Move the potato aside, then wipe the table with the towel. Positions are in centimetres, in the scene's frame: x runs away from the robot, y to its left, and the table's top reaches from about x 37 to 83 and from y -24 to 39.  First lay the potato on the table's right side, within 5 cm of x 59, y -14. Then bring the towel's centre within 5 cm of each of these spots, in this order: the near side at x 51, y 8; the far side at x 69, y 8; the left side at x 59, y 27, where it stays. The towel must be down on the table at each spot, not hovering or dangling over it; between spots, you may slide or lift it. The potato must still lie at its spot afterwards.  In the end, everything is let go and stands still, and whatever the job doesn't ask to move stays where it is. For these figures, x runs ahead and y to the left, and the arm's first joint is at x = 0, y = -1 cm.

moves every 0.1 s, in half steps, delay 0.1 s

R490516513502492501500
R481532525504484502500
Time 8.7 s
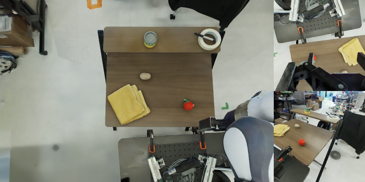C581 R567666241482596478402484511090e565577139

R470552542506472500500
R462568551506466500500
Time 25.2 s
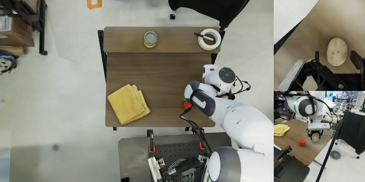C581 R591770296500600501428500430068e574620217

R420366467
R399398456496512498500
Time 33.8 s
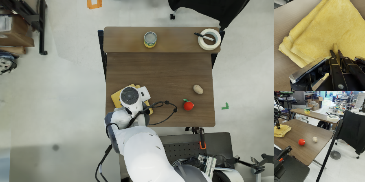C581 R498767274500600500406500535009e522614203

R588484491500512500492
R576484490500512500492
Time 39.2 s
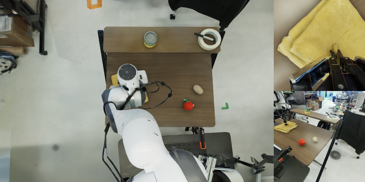C581 R492768296499600500416499554009e520628209

R495486485
R495488485
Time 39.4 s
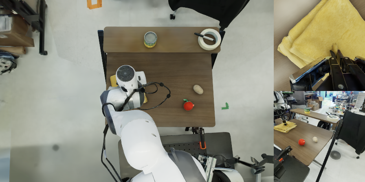C581 R491768295499600500416499554009e519627209

R493488484
R492488484
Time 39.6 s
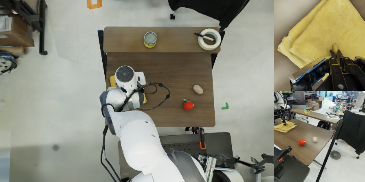C581 R490768294499600500416499554009e519627209

R492488484
R497488486
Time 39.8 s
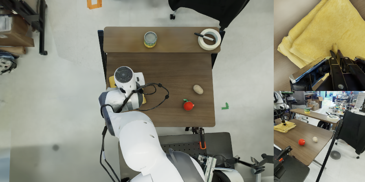C581 R489768294499600500416499554009e518627208

R503488488
R506488492
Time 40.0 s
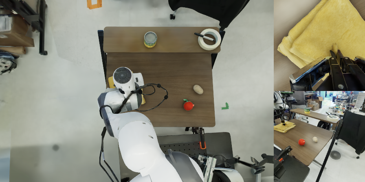C581 R488768293499600500416499554009e518627208

R508488492
R508488492
R508488492
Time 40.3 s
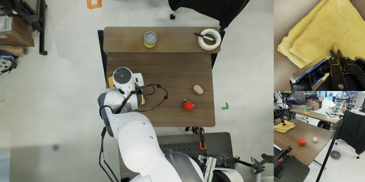C581 R488768293499600500416499554009e518627208

R505488493
R504490495
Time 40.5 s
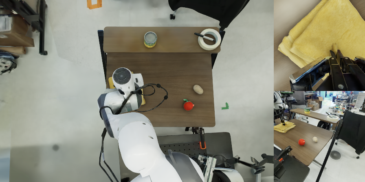C581 R489768293500600500416500555009e518626208

R501494498
hold
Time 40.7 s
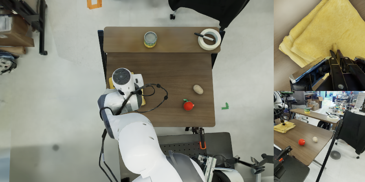C581 R489767292500600500417500555009e518625207

hold
hold
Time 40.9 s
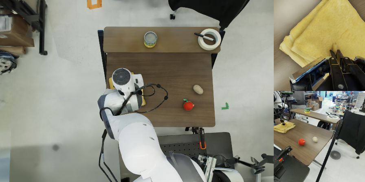C581 R489766292500600501417500556009e518625207

hold
hold
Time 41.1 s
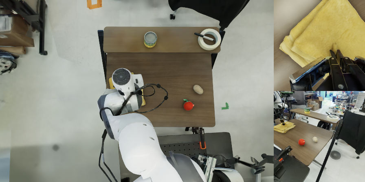C581 R489766292500600500417500556009e518625207

hold
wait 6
R499500502500498500528
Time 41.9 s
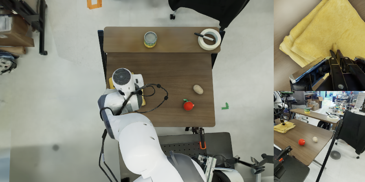C581 R489766292500600500417500556009e519625207

R499500502500498500528
R499500502500498500526
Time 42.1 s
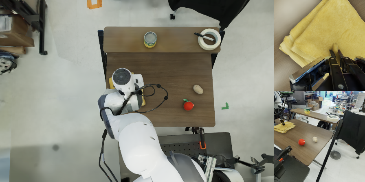C581 R489766292500600500417500556015e519625207

R499500502500498500517
R499502502500498500508
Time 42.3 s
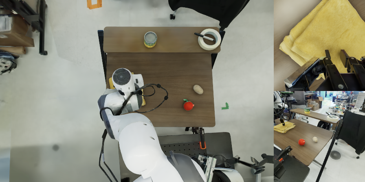C581 R489766292500600500417500556032e519625207

hold
hold
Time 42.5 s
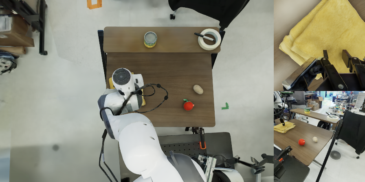C581 R489766292500600501417500556036e519625207

hold
hold
hold
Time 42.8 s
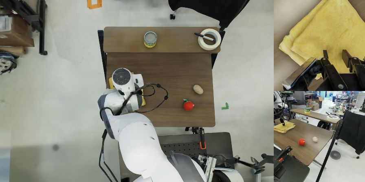C581 R489766292500600501417500555036e519625207

hold
hold
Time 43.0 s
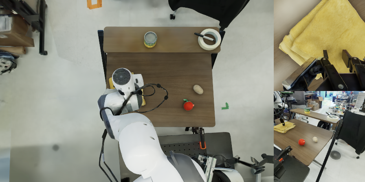C581 R489766292500600501417500555036e519625207

R499482502
R499464502
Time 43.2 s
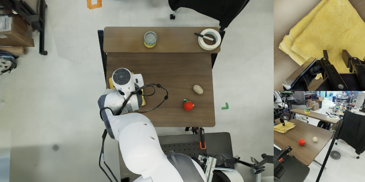C581 R489766292500600501416500555036e519625207

R502426496498502499513
R503390486498502499513
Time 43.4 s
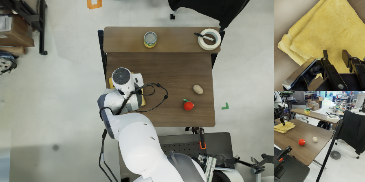C581 R488765293500600501416499555038e519624207

R508364471496502498539
R511352453496502498530
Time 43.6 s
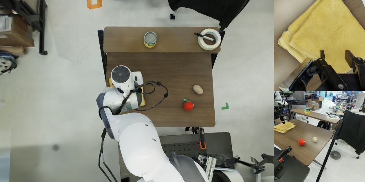C581 R488759295499600502416498554049e520621206

R515372443494504498540
R517396438494504498532
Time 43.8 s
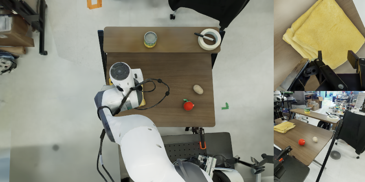C581 R487749295498600502415498553062e521616203

R518436447495506496524
R518466456495506496514
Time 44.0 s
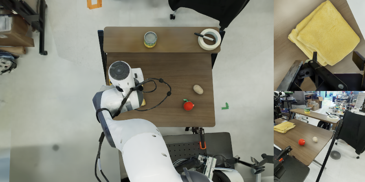C581 R487742292498600502415497553080e523610200

R517484464496506494505
R515492469498508495500
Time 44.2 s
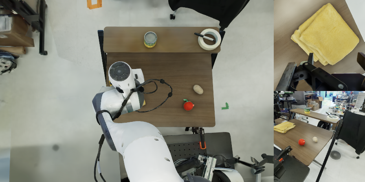C581 R487740291498600501415497553090e524608199

R513490473498508495500
R510488476497508497500
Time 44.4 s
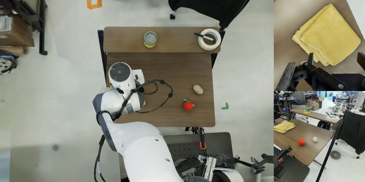C581 R488741290499600501415498553090e524608198

R508486482499506497500
R506486485
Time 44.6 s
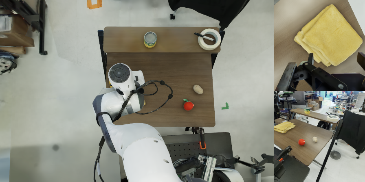C581 R489740289499600501416499554090e523607197

R504490491
R502496494
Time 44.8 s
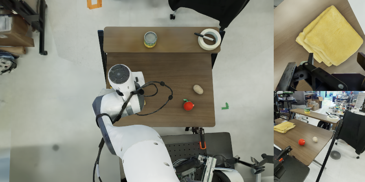C581 R489739288500600501417500555090e524606196

hold
R501504503
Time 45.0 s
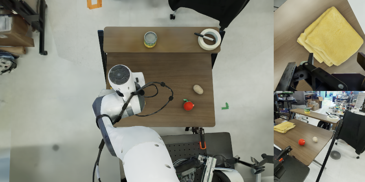C581 R489738287500600500417500556090e524605196

R498504504
R498504506
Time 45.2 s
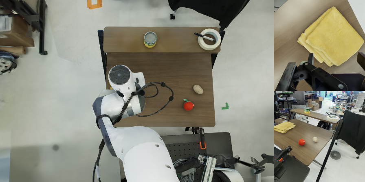C581 R489739287500600500417500556090e524605196

R498504506
R498504506
R498504506
R498504506
R498504506
R498504506
R498504506
R498504506
R498504506
R498502504
hold
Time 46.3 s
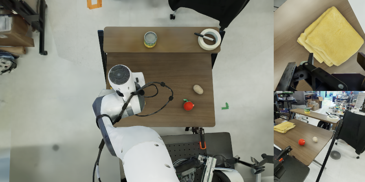C581 R489739287500600500417500556090e524606196

hold
hold
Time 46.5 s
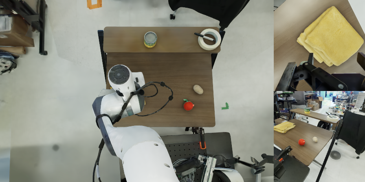C581 R489739287500600500417500556090e524606196

hold
hold
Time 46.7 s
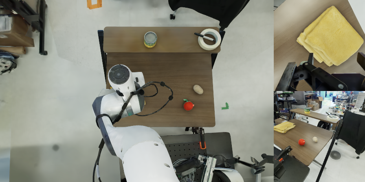C581 R489739287500600500417500556090e524606196

done
